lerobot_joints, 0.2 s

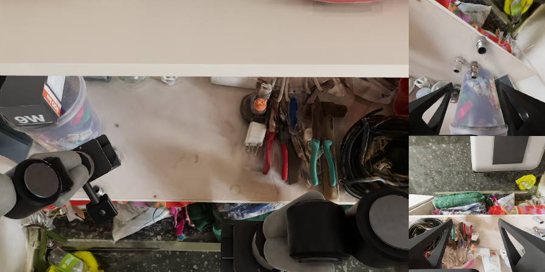R joints -17 82 -16 -141 -20 -49 -87, 304 -200 208, -3 -3 -100, 3 100 -3, 89. L joints -89 16 -120 -78 -9 14 -36, 485 140 112, 38 22 -90, -53 85 -1, 89. Camera 250 -113 737, 44 2 -90, 1 -100 -1
{"right_j1.pos": -17.0, "right_j2.pos": 82.4, "right_j3.pos": -15.7, "right_j4.pos": -140.8, "right_j5.pos": -19.6, "right_j6.pos": -48.6, "right_j7.pos": -86.9, "right_grip.pos": 99, "left_j1.pos": -88.8, "left_j2.pos": 15.7, "left_j3.pos": -120.1, "left_j4.pos": -77.8, "left_j5.pos": -9.1, "left_j6.pos": 13.6, "left_j7.pos": -35.6, "left_grip.pos": 99}

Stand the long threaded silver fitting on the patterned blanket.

{"right_j1.pos": -17.0, "right_j2.pos": 82.4, "right_j3.pos": -15.7, "right_j4.pos": -140.8, "right_j5.pos": -19.6, "right_j6.pos": -48.6, "right_j7.pos": -86.9, "right_grip.pos": 100, "left_j1.pos": -88.6, "left_j2.pos": 15.4, "left_j3.pos": -120.3, "left_j4.pos": -77.2, "left_j5.pos": -9.9, "left_j6.pos": 12.9, "left_j7.pos": -35.4, "left_grip.pos": 94}
